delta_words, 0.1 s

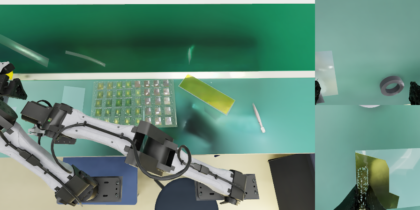R -317 695 168, -32 94 11, 2 -11 99, 8. L -509 632 273, 16 98 -8, 99 -16 3, 94. Camera 722, 1 93 36, 100 -1 0

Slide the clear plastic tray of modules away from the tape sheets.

R right 0 tipaway 0 open 22
